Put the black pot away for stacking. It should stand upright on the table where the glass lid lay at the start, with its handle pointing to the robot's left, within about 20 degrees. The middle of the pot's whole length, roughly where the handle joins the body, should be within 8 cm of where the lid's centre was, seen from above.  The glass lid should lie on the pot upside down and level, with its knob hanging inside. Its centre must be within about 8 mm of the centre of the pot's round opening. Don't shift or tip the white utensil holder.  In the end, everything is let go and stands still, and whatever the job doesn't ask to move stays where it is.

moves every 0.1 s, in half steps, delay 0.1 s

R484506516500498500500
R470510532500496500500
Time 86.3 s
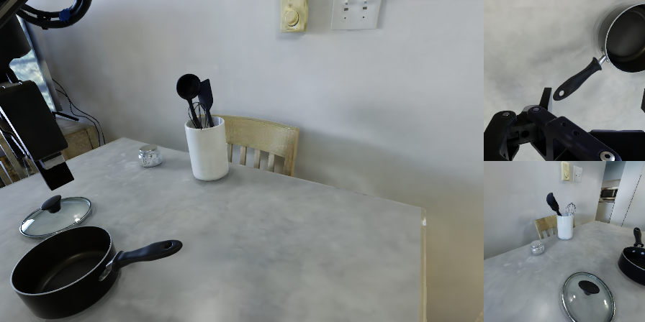C527 R443533312497599513421489561088e356439229

R434522568498490499500
R404532602498488499500
R381542626498484499500
R372550638496484499500
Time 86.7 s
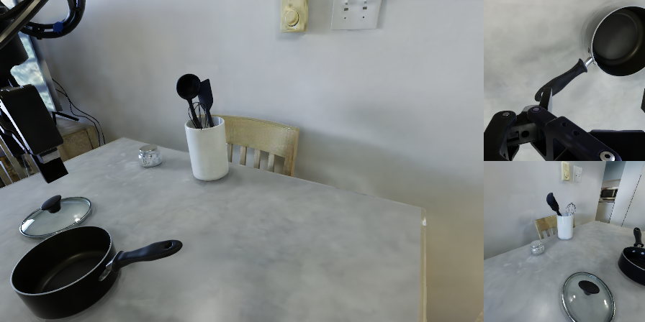C527 R434536321496599512418490556088e356438230

R372554638496482499494
R375558637496482499494
R379562636496482501493
R381562637496480501500
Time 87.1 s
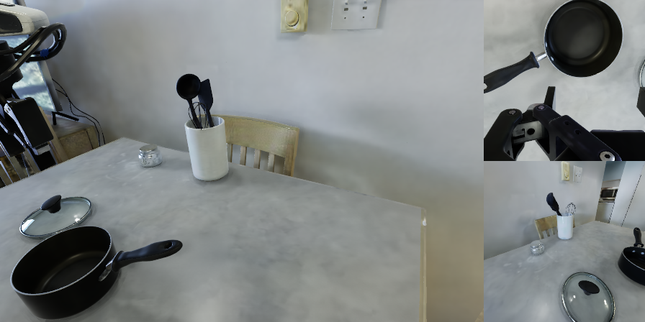C527 R414544340497600509412493547081e359437238

R384564642496480501500
R384566646496478501500
R384574646496476501495
R386582647494474500495
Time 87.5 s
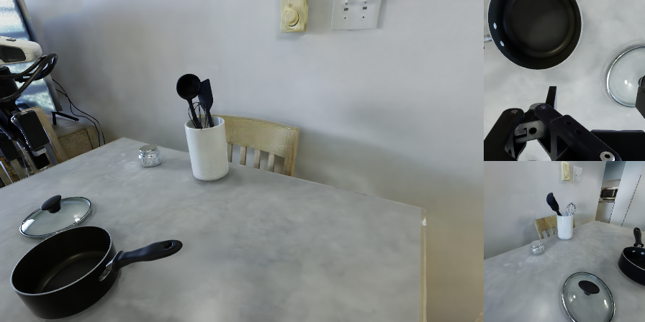C527 R395553358498600507406496535078e363437252

R391594645494470500492
R396604642492468497500
R411610630493466496493
R421614619492466493500
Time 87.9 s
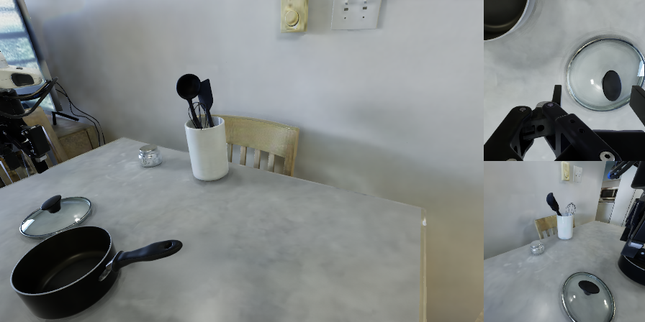C527 R377566376497600504402497519070e366441271

R444596595494472494500
R464576574496480494500
R484544552499488497500
R498518537
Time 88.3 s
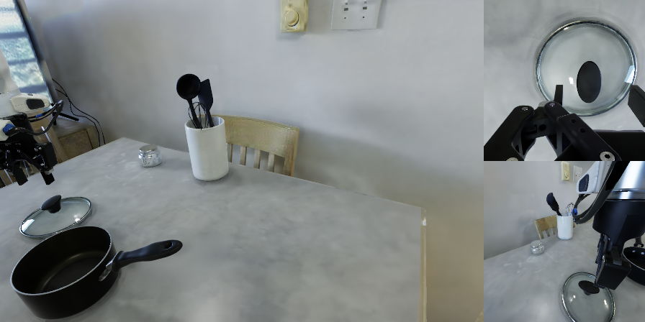C527 R367581387499600500400499504067e367448288

R504500527
R504492520
R503492516
R504494512
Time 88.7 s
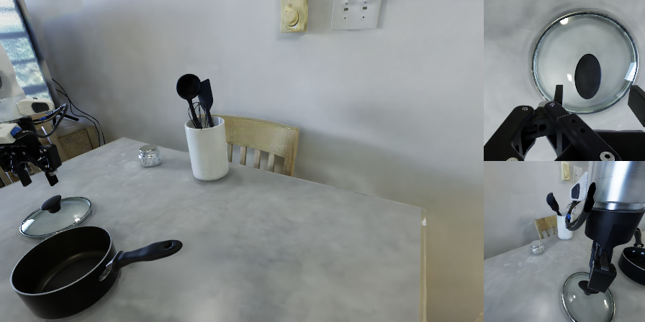C527 R367582389499600500400499503067e368450292

R503498510
R501500504
hold
hold
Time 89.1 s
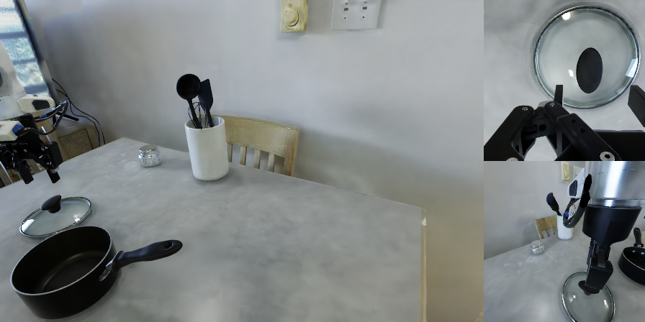C527 R367582391500600501400500503067e368450292

hold
hold
hold
hold
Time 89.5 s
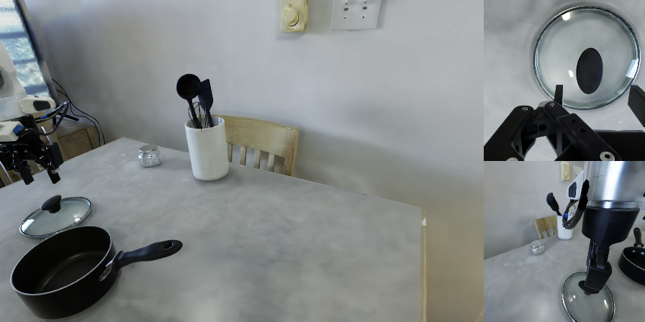C527 R367582391500600500400500502067e368450292

R501508498
R501518498
R499542496500498500495
R499564496500498500495
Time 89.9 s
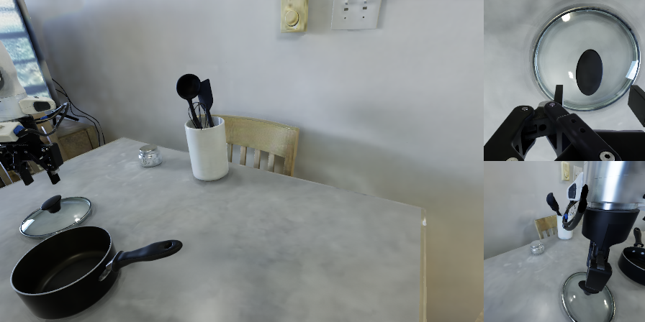C527 R367583390500600500400500502066e368451293

R500576500
R499582502
R501572504
R504560506
